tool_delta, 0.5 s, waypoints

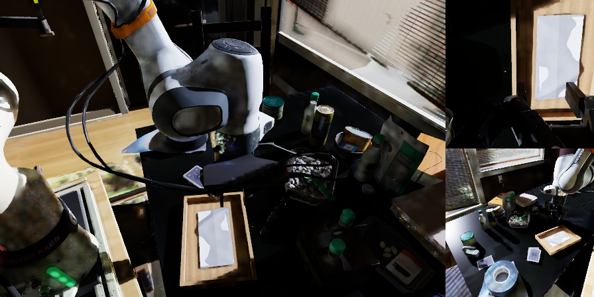R 10 478 379, -1 100 -1, -100 -1 -8, 50. Camera 623, -2 65 76, 100 3 0

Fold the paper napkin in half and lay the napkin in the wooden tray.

R501512496497499501501
